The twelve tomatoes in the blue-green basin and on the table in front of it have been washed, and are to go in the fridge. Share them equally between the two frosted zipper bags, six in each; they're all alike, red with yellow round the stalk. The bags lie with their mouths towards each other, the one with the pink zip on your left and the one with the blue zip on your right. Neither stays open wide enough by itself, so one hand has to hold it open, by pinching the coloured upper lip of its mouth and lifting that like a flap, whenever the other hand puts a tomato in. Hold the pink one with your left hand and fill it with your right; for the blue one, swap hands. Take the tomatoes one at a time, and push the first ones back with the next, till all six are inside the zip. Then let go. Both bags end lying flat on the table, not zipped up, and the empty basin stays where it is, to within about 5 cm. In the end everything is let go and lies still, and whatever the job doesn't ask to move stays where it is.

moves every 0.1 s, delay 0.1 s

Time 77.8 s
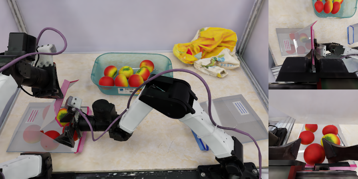C544 R428671373400503504504500600085 L438635382523576561597477491004

R522511506498502494500
R535502505498504494500
R545491503496505493500
R550462512496510496500
R547427521497513502500 L500498502
R546417539497518503500 L500498502
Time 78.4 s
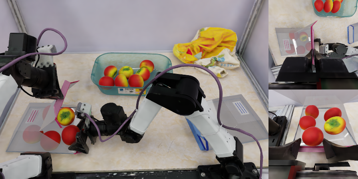C544 R443679371402521506508506600085 L438635381524576560597477491004

R542411553498521505500 L500498502
R541416562497524504500 L500498502
R543427562495525501500 L499498502
R545439562493527498500 L499498502
R544440564493528498500 L499498502
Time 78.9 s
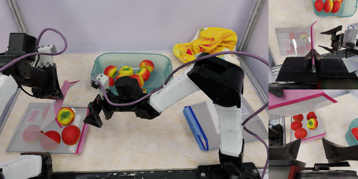C544 R459661388409531528533512594085 L438635381524576560597477491004

R543440569494529499500 L500498502
R544441571495530499500 L500498502
R547449571495531499500 L500498502
R548456570495531498500 L499498502
R549464569495531497500 L499498502
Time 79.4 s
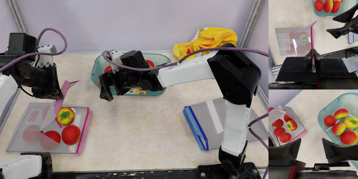C544 R476655411430550551565516574085 L438635381524576560597477491004

R548472570495531496500 L500498502
R548484570494531495500 L500498501
R549492568494531494500 L500498501
R550493567495530495500
R549491567497529495500
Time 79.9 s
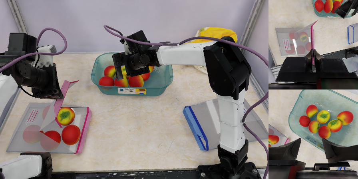C544 R493657435461567563589512543085 L438635381523576560597477492004

R546487565499527496500
R543485562500526496500
R538483554500524497500
R535482548501522497500
R529480540502520498500
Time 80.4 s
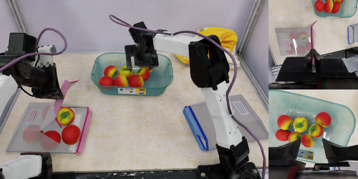C544 R507665455489578561599503513085 L438635381523576560597477492004

R526479535503518498500
R519475526505513500500
R514472519507509501500
R510470514508506502500
R506467517510504504500
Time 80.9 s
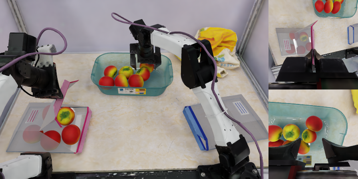C544 R513668460504583555600496499085 L438635381523576561597477492004

R503465521512504505500
R502465522512504505500
R502467521512503505500
R501472517510502504500
R500480511507501503500
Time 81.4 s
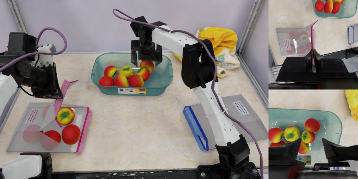C544 R515665463504581558600497496085 L438635381523576561597477492004

R498483506505500503500
R497484503504500502500
R497486502504499502500
R498491501
R499498500
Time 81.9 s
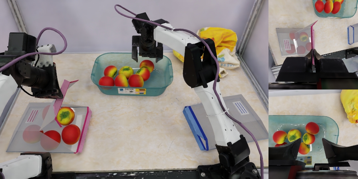C544 R515660466503578563600500495085 L438635381523576561597477492004

R500507498
R501513496496499498500
R501514495496500498500
R501514496496500498500
R501514496496500498500
R502514496496500498500
R502513496496500498500
R502513496496500498500
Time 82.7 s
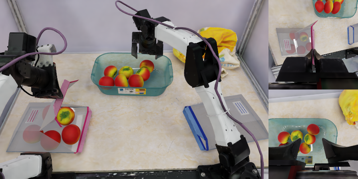C544 R514657466501576565600502495085 L438635381523576561597477492004

R501512497497500498500
R501510498
R500505499
hold
R500498501
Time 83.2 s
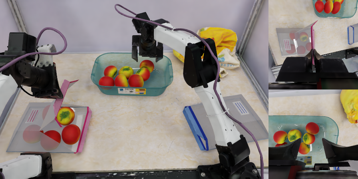C544 R515660465503578563600500495085 L438635381523576561597477492004

R500498501
R502503498501500501500
R504509494501501502500
R504516499503501503500
R500506509507502507500
R497497519509501507500
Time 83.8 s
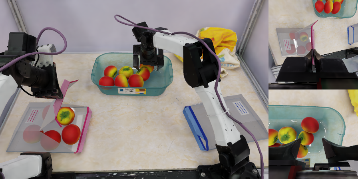C544 R516671462506581558600497495085 L438635381523576561597477492004

R498504522507501506500
R499509523506500505500
R498517524504500504500
R495522522503499503500
R495522520502498503500
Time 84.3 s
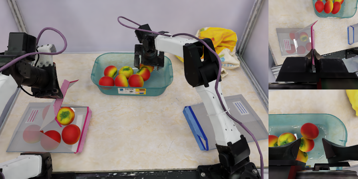C544 R517675468504578563600501492085 L438635381523576561597477492004

R495516518502498503500
R494506519504498504500
R493497519505498504500
R492496518505497504500
R492495515504497504500
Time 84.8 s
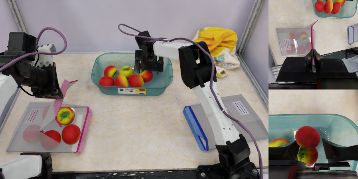C544 R518684470505579561600500491085 L438635381523576561597477492004

R493495513503497503500
R494495510503498503500
R494495510503498503500
R495495508502498503500
R495495508502498503500
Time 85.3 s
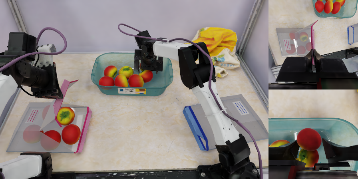C544 R517684472505578562600501492085 L438635381523576561597477492004

R495495508502498503500
R495496506502498503500
R496496504502499502460
R497496503502499502460
R498497502501500501460
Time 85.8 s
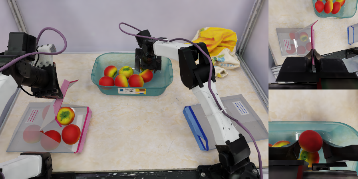C544 R516683473502578563600503493072 L438635382523576561597477492004

R499497501501500500460
R499497501501500500460
R500497501501500500460
R499497501
R499497501
R499497501
R500498501
R500498501
R500498501
R500498501
R500498501
R501498501
R501498501
R500498501
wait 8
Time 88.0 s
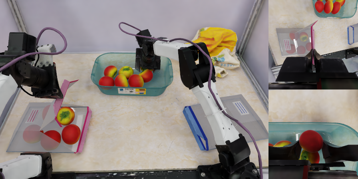C544 R516683474501577564600504494068 L438635382523576561597477492004

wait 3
R500493497500499500490
R499486495501498501490
R497470491503495502490
R495454487504492503490
R491432483506488505490
R486413483509484508490
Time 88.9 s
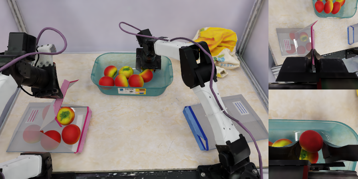C544 R516680472500577564600503497068 L438635382523576561597477492004

R482406479510481509490
R480410474509479509490
R474426460508476508490
R468443448506474507490
R460461433506472507490
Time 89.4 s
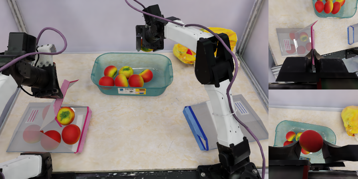C544 R513647468481566573598512515068 L438635382523576561597477492004

R453466430508471509490
R450471428511470511490
R450473429514470513490
R451477430515470514490
R452480430516470515490
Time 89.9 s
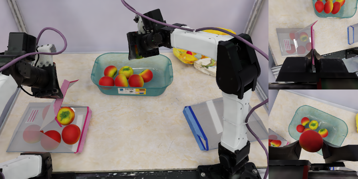C544 R501640441455559567588516545068 L438635382523576561597477492004

R450483431516470515490
R450487431516470516490
R448492432516470516490
R447497433516470516490
R446505437516471516490
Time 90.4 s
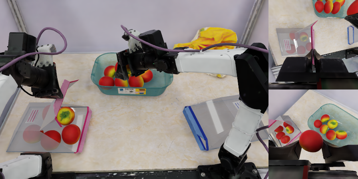C544 R486640416429544555567517573068 L438635382523576561597477492004

R445510441516471516490
R445520450515472516490
R445531459514473515490
R448544468513475513490
R451548472512475512490
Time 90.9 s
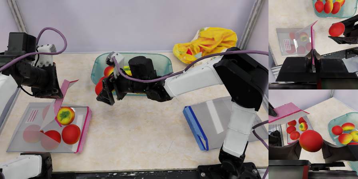C544 R468651398411528536540513591068 L438635382523576561597477492004

R453539476512476513490
R453529478512477514490
R450513481513478516490
R447500484513480517490
R449492485511483515490
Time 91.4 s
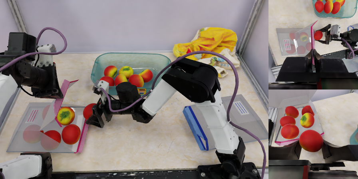C544 R452676394404522518520508598068 L438635382523576561597477492004

R453492485508487511490
R460493486506490508490
R464495487504492506490
R471498487502493504490
R475501488501494502490
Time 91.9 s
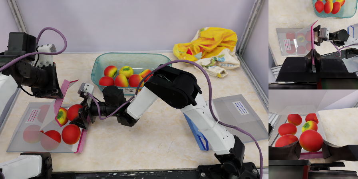C544 R438676394401511511512503599068 L438635382523576561597477492004

R482504487500495501490
R486507486499495499490
R491509485499495498490
R494509485499495498490
R496509485499496498490
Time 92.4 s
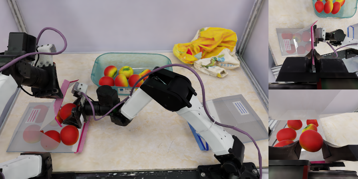C544 R431675394401507510510501600068 L438635382523576561597477492004

R497509485499496498490
R497509486499496498490
R497509485499496498490
R498508486498496498490
R498507488499496499490
R499505492499497499490
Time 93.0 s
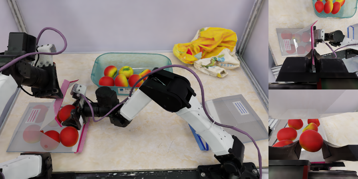C544 R430676393401508509509501600068 L438635382523576561597477492004

R501503495
R501502498
R501499499
R501498500
R501498501
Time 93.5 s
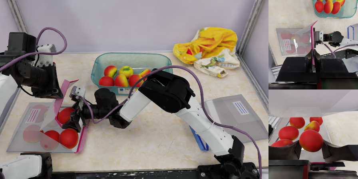C544 R430677391401510506507502600068 L438635382523576561597477492004

R501498501
R501498502
R501498502
R501498502
R501498502
R501498502
R501498502
R501498502
R501499502
R501499502
R501499502
R501499501500501500519
R501498501500501500519
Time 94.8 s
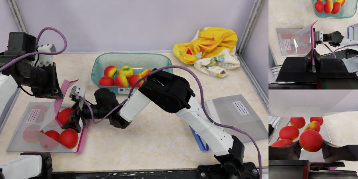C544 R430677390401510506506502600068 L438635382523576561597477492004

R501499502500501500518
hold
hold
hold
hold
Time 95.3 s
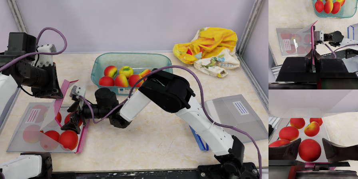C544 R430677391401509506506501600085 L438635381523576561597477492004

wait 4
R508500498
R515499498499500497500
R530495497499500496500
R538484499501499496500
R544479499501499496500
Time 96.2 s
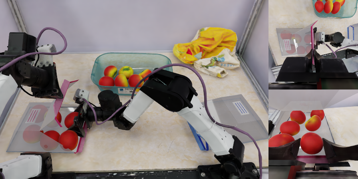C544 R436680388401514506507503600085 L438635381523576561597477492004

R545479501502499496500
R540486501502499495460
R535495497501498494460
R525503495500497493460
R518507494500497493482
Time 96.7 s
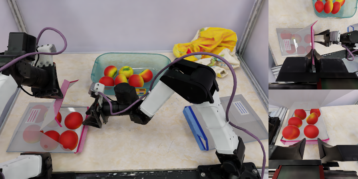C544 R452672388402518508509502600045 L438635381523576561597477492004

R510507496500497495487
R506506498500498496500
R498505500500498498500
R492503501
R486503502
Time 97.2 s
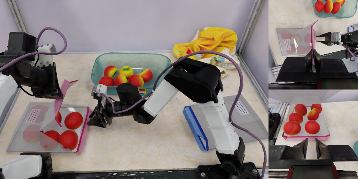C544 R454674387403523507508502600030 L438635381523576561597477492004

R482503504
R478504505
R478510503
R478514501499499497500
R478515501499499497500
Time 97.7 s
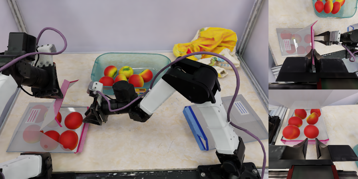C544 R450672389402521506507501600030 L438635381523576561597477492004

R478513502499500497500
R478512502
R483512501
R488512500
R493512500
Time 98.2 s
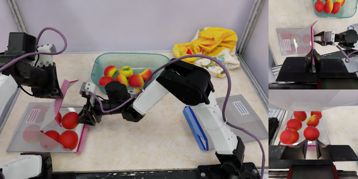C544 R444673389402521506506501600030 L438635381523576561597477492004

R494511501
R493511501
R494510500
R497507500
R499504499
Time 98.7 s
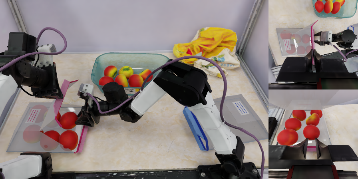C544 R442675389403523506506501600030 L438635381523576561597477492004

hold
hold
R499498500
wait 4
R507498498
R514497496
R529496488
